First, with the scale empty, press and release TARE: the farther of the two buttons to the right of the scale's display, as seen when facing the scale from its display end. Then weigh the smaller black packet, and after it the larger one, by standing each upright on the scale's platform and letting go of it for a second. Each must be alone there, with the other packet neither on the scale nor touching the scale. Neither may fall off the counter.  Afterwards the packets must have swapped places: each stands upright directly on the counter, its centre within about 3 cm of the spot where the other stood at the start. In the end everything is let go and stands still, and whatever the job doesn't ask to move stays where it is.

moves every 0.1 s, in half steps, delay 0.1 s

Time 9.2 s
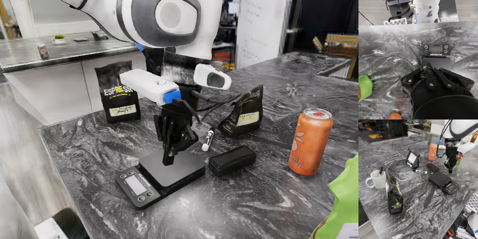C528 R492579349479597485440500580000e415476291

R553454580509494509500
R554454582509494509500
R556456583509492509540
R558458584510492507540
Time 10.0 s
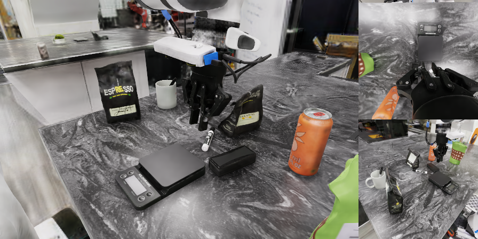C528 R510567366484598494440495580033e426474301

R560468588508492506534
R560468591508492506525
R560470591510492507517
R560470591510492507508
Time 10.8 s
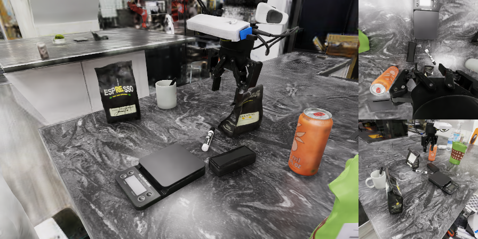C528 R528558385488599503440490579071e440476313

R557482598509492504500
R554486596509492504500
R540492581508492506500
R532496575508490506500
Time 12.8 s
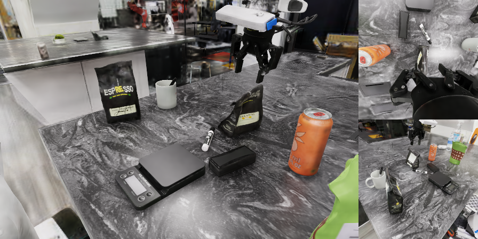C528 R546554408492599513440485578071e455483328

R494502525501492506500
R497502518500494503500
R500500510
R500498503
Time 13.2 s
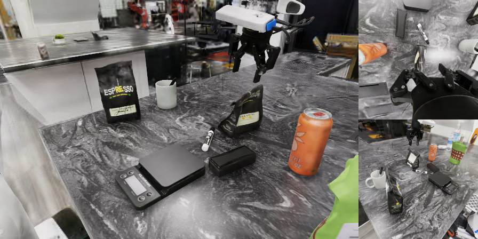C528 R545555411489598513438483576071e456485330

hold
R498496496
R498498496
R498500496
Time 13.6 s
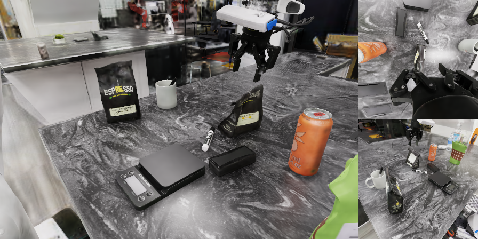C528 R545554411489598513437483576071e457485331

R498500496
R498500496
R498500496
R498500496
R498500496
R498500496
R498500496
R498500496
R498500496
R498500496
R498502496
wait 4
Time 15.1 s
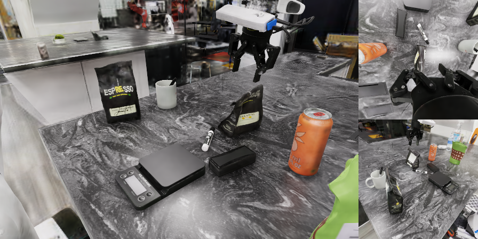C528 R545554411488598513437482576071e457485330

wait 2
R511516498
R519532494500502500500
R521554495
R521572498
R518578503
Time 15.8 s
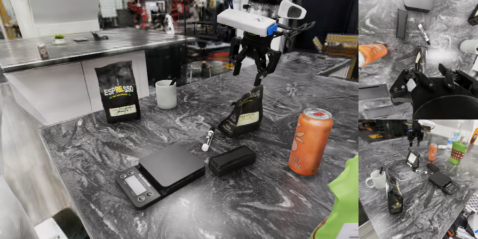C528 R546558409488598513438483577071e457485330

R514578508
R511564508
R510552510
R509532511504498498460
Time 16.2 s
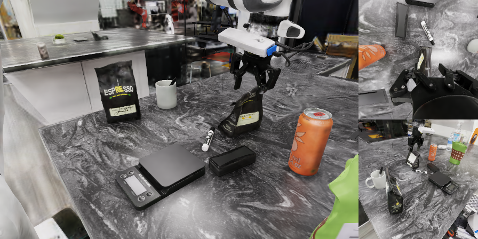C528 R547568408488599512439483577071e458486331

R508518513504498498460
R508508513504498498460
R508506513504498498460
R508504513504498498460
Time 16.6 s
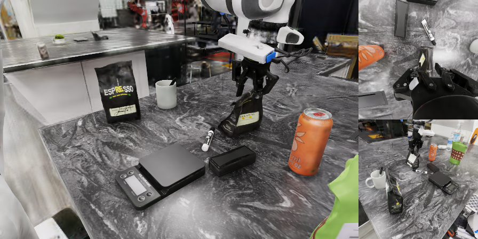C528 R547571408488599512439483577045e458486331

R508504513504498498460
R506506509501498498468
R504506508501498498478
R504506505500500500487
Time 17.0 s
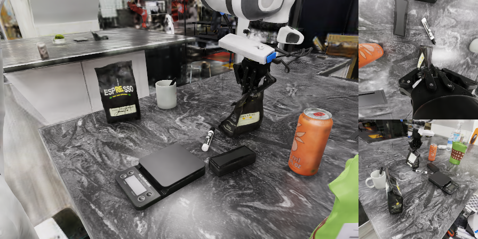C528 R547571409489598514438482577011e458486331

R505506504500500500491
R503506502500500500492
R503506502500500500492
R503506502
R503506502
R502506501
R502506501
R502492501
R502480501
R502456501
R502434501
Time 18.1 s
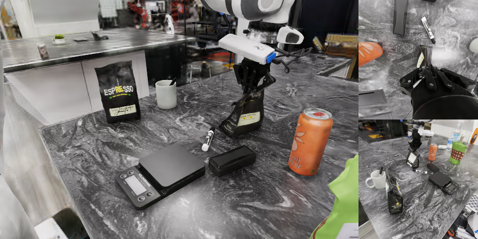C528 R548570410489598514438482576007e458486331

R500436500
R498446496
R493460493
R493470490495502504493
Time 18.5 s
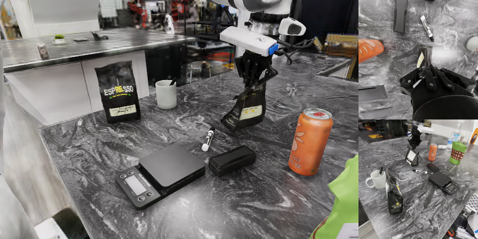C528 R549566411490598515437482576007e458486331

R491474489495502504493
R493474490495502504493
R495476489
R497484490
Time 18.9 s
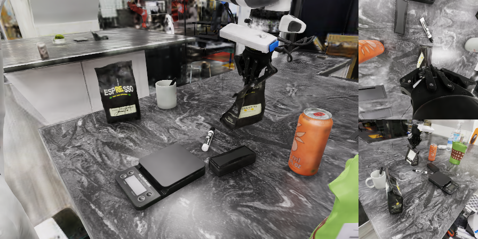C528 R548564411489598515437482576007e458486331

R500492493
R499498494
R499502494
hold
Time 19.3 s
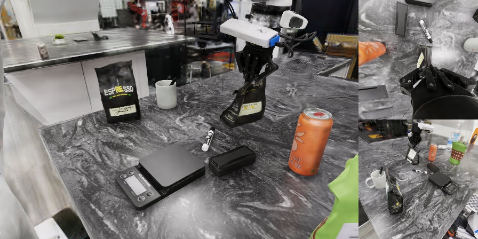C528 R548562410489598514438482577007e458486331

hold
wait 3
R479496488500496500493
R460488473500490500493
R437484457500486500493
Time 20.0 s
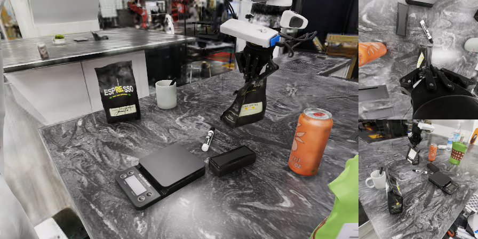C528 R548562409489599513438483577007e458485330

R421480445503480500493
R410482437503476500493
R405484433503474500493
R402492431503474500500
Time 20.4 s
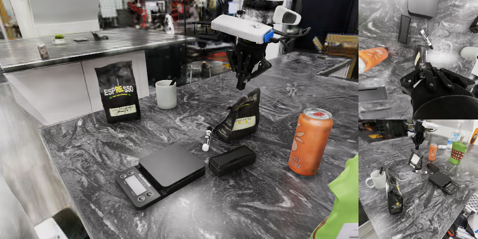C528 R540559403488599512434483573002e451481325

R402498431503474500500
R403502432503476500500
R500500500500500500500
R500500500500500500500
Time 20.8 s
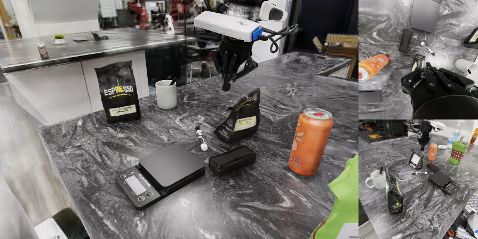C528 R528556395486598511428483567000e442477317

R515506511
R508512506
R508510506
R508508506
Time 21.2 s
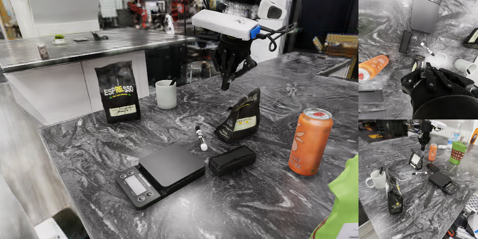C528 R528556395486599511428483567000e442477316

R508506506
R508506506
R508504506
R506504505
R505502504
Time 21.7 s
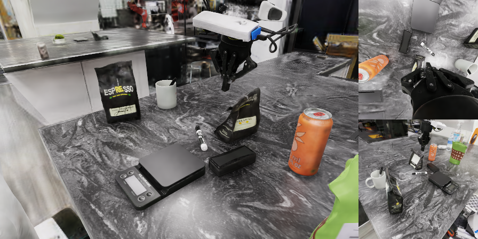C528 R529557395486599510428483567000e442477316

hold
hold
hold
hold
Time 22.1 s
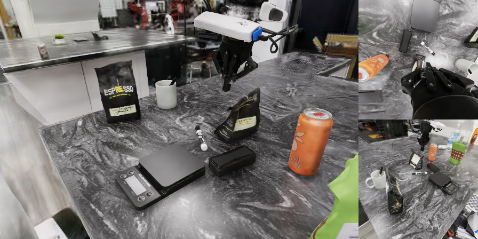C528 R529557395486599510428483567000e443477317

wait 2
R478508506498500496500
R458518514499502492500
R441536519495504486500
R429550520494508481500
R423562518494510478500
R422568515495512476500
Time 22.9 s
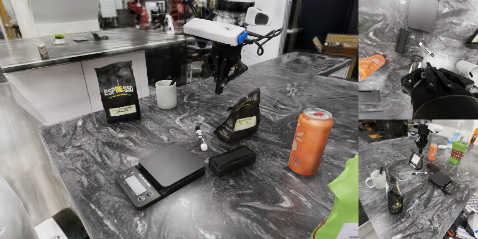C528 R524561399490599507427488567000e440477317

R426572510495512476500
R431574507494512474500
R435576505494512474500
R435576505494512474500
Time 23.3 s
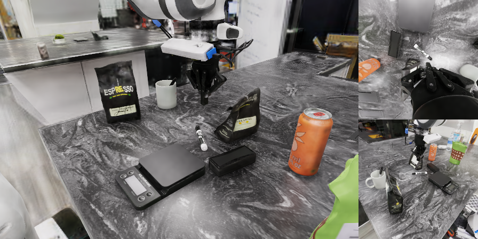C528 R515571403501600503429499570000e436476315

R438578504495510476500
R440578504496510478500
R449582502497510480500
R457586501499508482500
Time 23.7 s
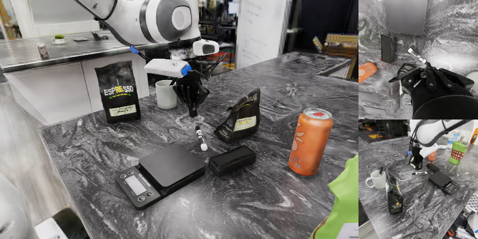C528 R507582405511599498431509572000e434476316

R470580500501506488500
R480576500503504492500
R491562499504504495500
R498550499504504495500
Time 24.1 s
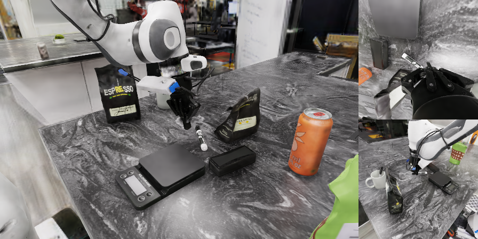C528 R503593405516599496433514573000e435476318

R510534500504504495500
R518522499502504497500
R528514498504504498500
R536508501504504498500
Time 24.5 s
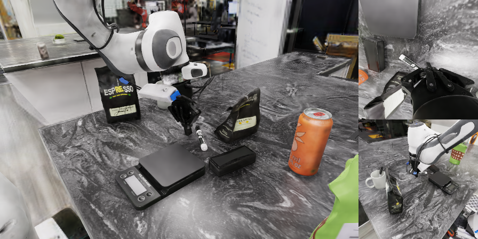C528 R504597406516599496433514573000e437477320

R541506505
R540506507
R531506508
R527508507
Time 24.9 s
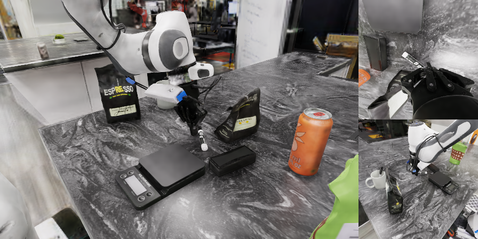C528 R509597405516599496435514575000e439477321

R525506506
R525506506
R522506504
R520506502
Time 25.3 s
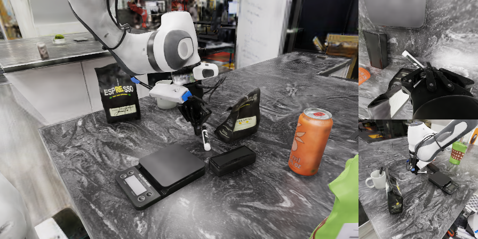C528 R512598406516599496435514575000e440478323

R522506501
R517504500
R514504501
R509504501
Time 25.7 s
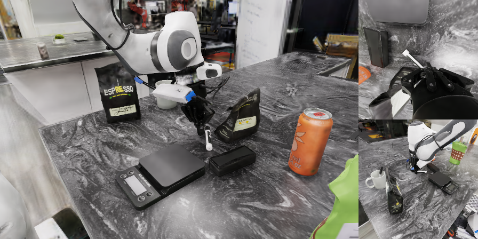C528 R514598406516599496435514575000e441478323

R506504502
R505504504
R504504501
R503504502
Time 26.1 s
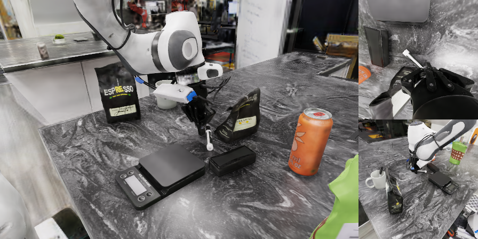C528 R515598406517599496435514575000e441478324

R502504501
R497504500
R496502499
R496502499
